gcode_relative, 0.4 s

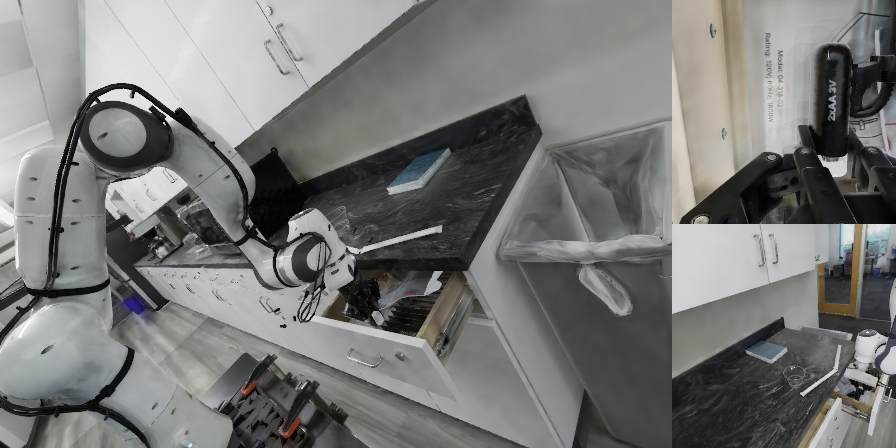R 461 -34 -130, 0 0 -100, 100 5 0, 25. Camera 120 -692 382, 50 81 -30, 62 -58 -53

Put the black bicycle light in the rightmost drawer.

G91 G1 X0.2 Y0.2 Z-1.6 A0.0 B0.0 C0.0 S42.0
